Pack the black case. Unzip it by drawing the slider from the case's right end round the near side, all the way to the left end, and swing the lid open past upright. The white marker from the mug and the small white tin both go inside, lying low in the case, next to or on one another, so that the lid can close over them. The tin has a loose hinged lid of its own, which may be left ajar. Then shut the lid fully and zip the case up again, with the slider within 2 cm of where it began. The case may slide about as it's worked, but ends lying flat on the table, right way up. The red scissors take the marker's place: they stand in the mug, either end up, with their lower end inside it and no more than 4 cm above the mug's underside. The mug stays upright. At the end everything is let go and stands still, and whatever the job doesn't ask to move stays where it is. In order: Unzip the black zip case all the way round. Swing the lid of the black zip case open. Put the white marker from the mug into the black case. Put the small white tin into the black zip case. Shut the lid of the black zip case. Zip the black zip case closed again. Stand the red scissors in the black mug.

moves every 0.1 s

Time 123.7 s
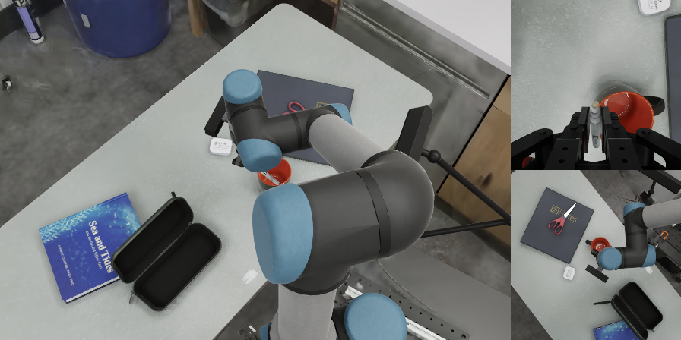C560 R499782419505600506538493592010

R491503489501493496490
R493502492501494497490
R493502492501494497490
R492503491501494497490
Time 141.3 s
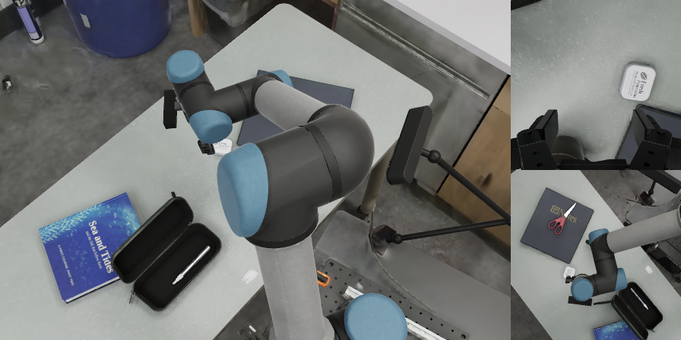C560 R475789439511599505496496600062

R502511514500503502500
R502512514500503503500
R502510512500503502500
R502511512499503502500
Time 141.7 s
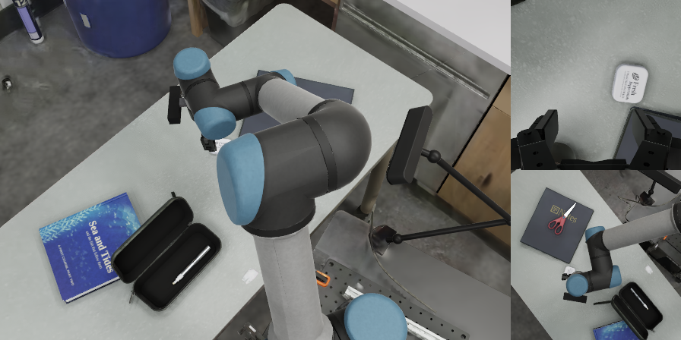C560 R476792443509600504499496600062

R502512512499504502500
R502514513499504503500
R502513513499504502500
R502512513499503502500
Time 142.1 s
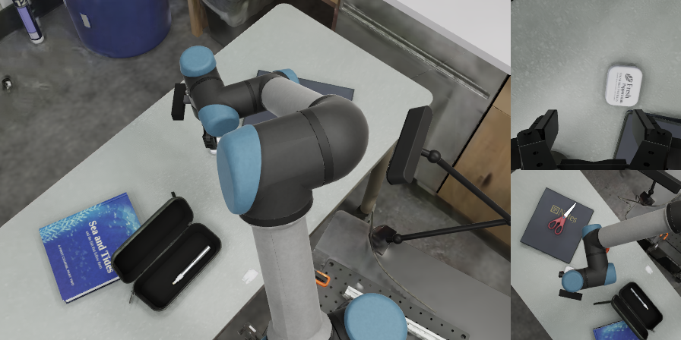C560 R477797447506600502504497600062

R502512512499503502500
R502511511500503502500
R501510510500503502500
R501508509
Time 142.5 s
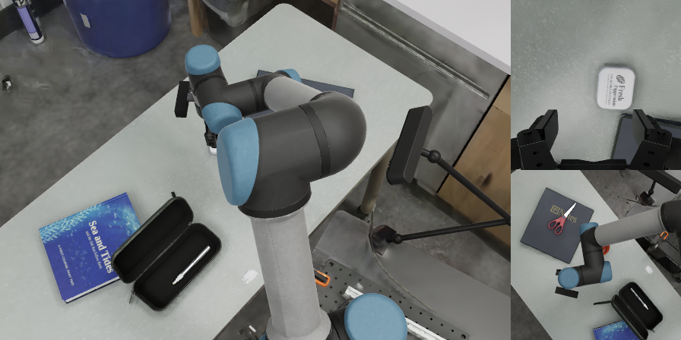C560 R477800450504600502507498600062

R501508508499502502500
R501508508
R501508508500502501500
R501507507
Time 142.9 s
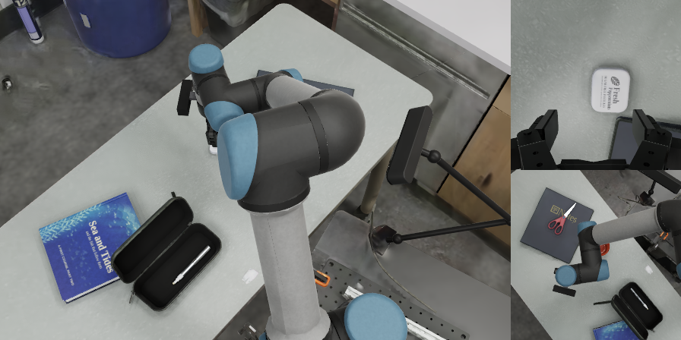C560 R478802452503600501509499600062

R501506506500502501500
R501505506
R501505506
R500505506500501501500
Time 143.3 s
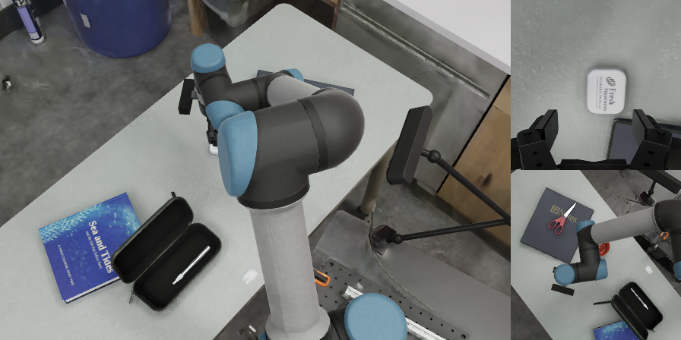C560 R478804454502600501510499599062

R500505505
R500504505
R501504504500501501500
R500504504
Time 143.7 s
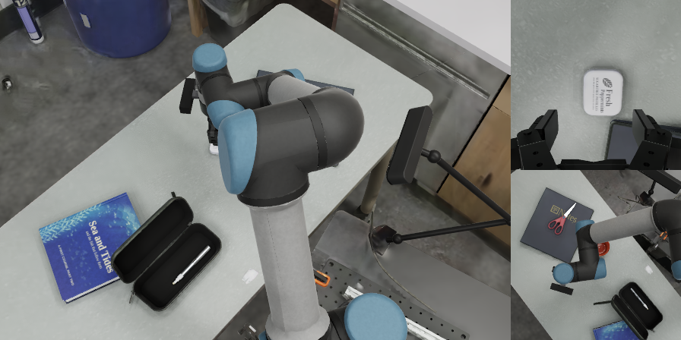C560 R478805455502600501511499599062

R500504504
R500504503
R501504503500501500500
R500504503
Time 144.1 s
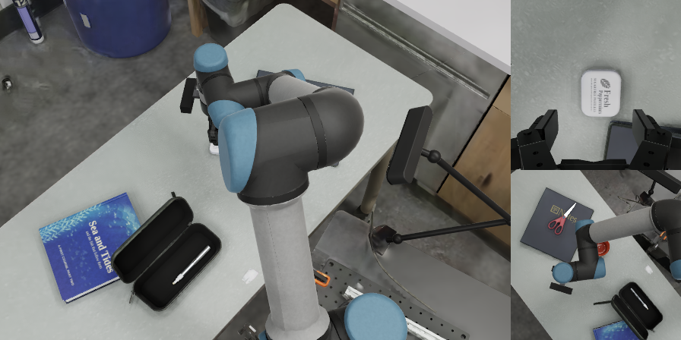C560 R479805455501600500512499599062

R500504504499501501500
R500503504
R501503504
R501504503500501500500
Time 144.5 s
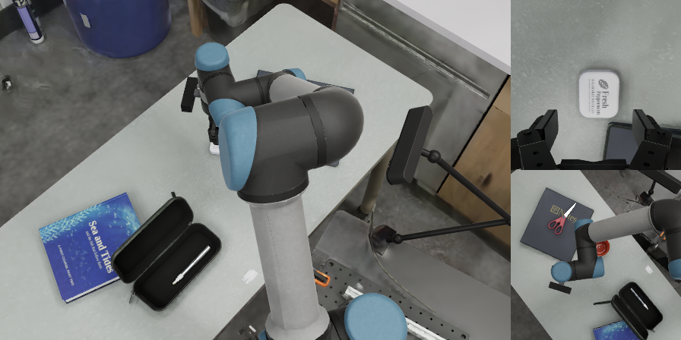C560 R479806456500600500513500599062

R501504503
R500504503
R500502503
R500502503
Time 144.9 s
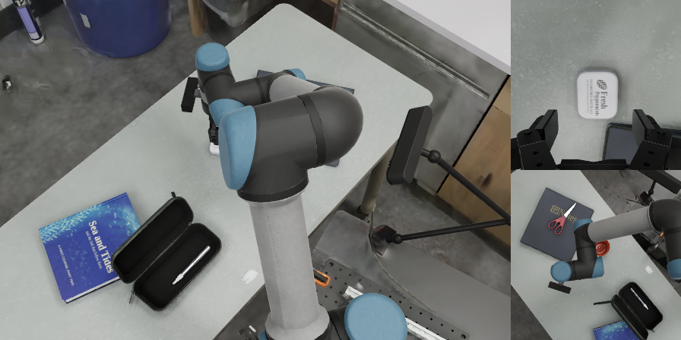C560 R479807457500600500513500599062

R500501502
R500502502
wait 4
R500506500
R500512500
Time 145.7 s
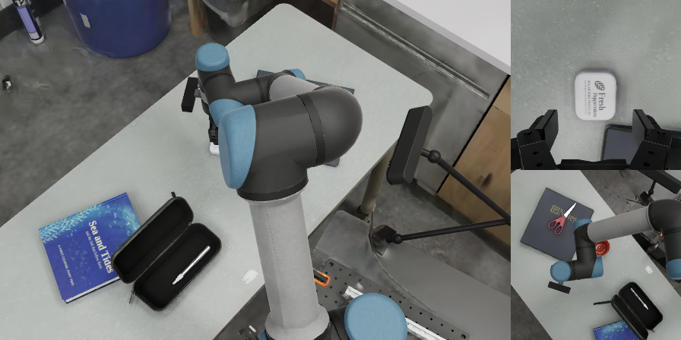C560 R479808457500600500513500599062

R500516500
R501516499
R501514498
R501513498
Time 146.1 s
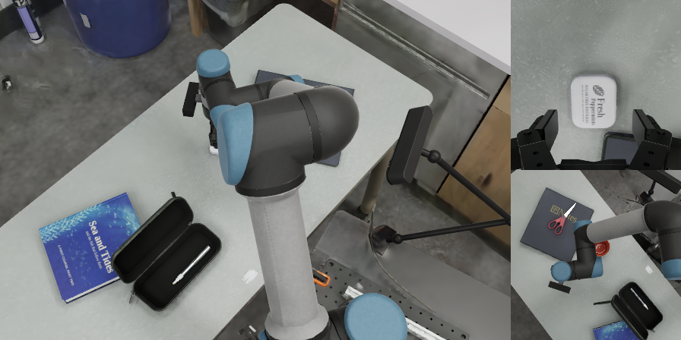C560 R479813457500600500513500599062

R500512498
R500512498
R500511498
R501511498
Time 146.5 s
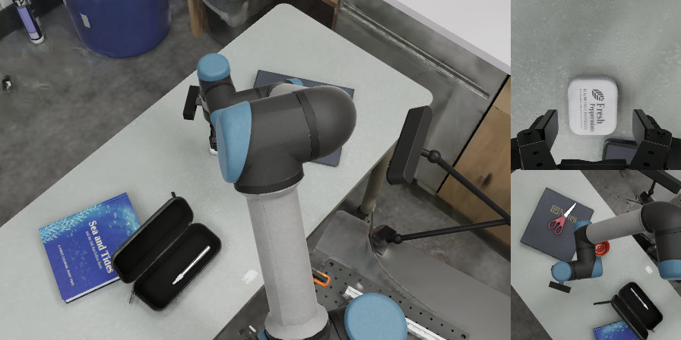C560 R479817458500600500513500599062

R501510497
R500508497
R500507498
R500507498
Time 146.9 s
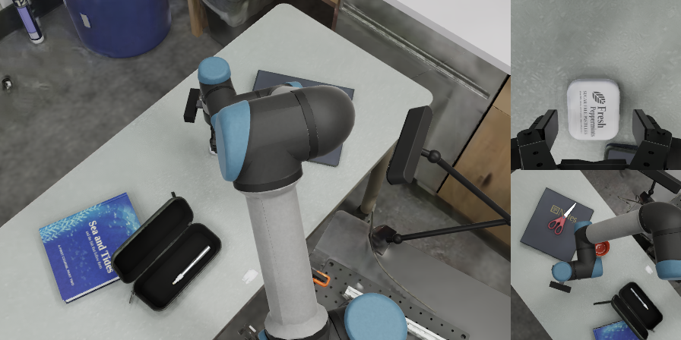C560 R479819457500600500514500599062

R500507498
R500505498
R500505498
R500505498
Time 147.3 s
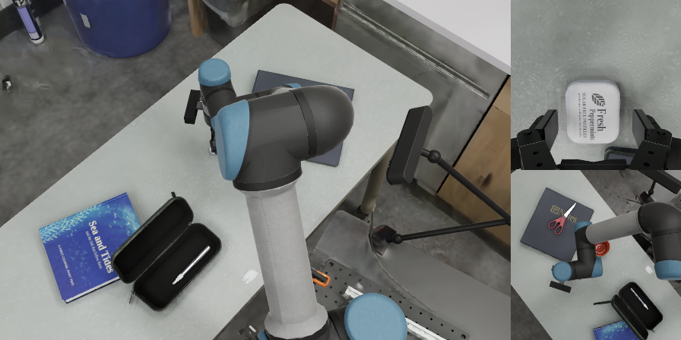C560 R479821457500600500514500599062

R500506498
R500505498
R500504498
R500504498
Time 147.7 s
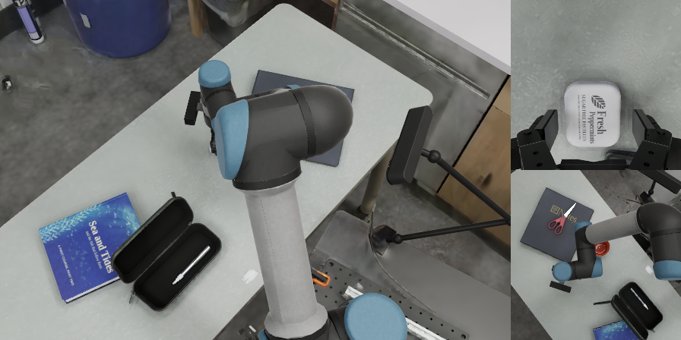C560 R479822457500600500514500599062

R500504498
R500504498
R500503498
R500504498
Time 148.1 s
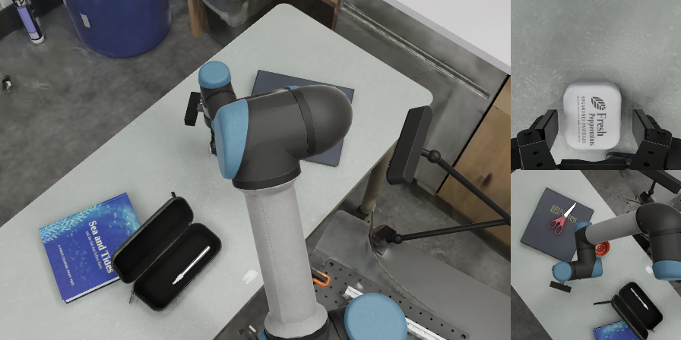C560 R479823457500600500514500599062

R500504498
R500504498
R500504498
R500504498
